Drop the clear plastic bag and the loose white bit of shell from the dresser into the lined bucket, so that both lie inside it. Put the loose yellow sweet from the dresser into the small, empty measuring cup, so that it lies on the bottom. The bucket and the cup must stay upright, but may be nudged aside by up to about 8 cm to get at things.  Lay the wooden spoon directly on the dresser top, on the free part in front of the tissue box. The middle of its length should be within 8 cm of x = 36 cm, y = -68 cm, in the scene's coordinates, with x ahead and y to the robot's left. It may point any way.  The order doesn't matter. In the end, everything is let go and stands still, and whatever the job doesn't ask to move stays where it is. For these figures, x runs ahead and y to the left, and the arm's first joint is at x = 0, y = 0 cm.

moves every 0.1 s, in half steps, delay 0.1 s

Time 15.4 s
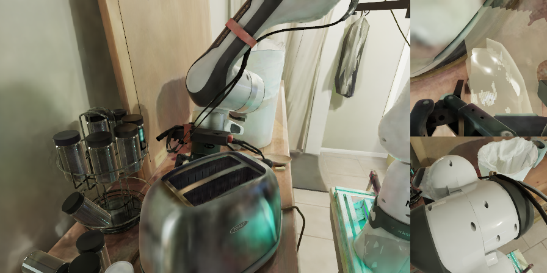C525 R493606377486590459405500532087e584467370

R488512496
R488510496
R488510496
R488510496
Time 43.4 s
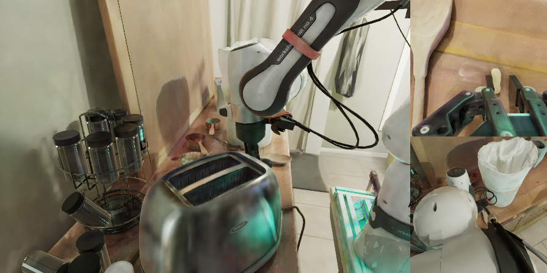C525 R533603403513599497497498400027e598464349

R433416463505520497507
R416436452507522497505
R407460449505522495507
R401476450503522494507
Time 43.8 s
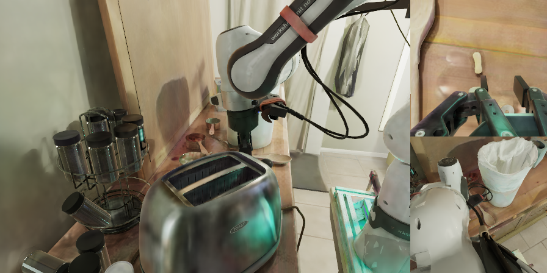C525 R526594398515599496488498401038e600464345

R394486453501522494500
R388494464499522494500
R384496478499520494500
R384498490499520492500
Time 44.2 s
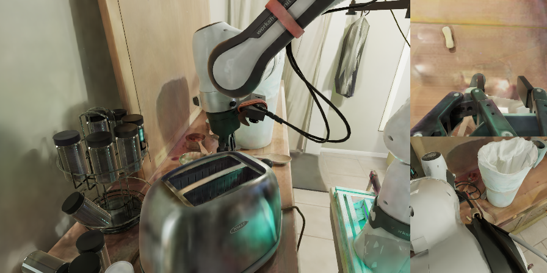C525 R514592390516599495479498402044e595464350

R409498500499516494500
R416506509501514494500
R425510514501512496500
R429512515503510496500
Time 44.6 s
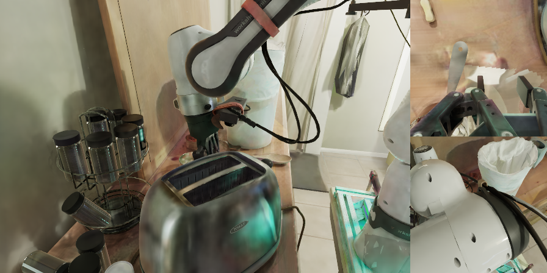C525 R502594389518598492471497404044e587465362

R435510514503510496500
R449504512503508496500
R460506512505504497500
R466506511504502499500
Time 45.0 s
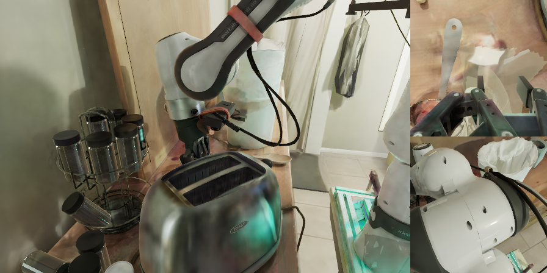C525 R497597389519598490468496405044e582467369

R470506509506502499500
R472506510506502499500
R472508510508502499500
R470508511508502501500
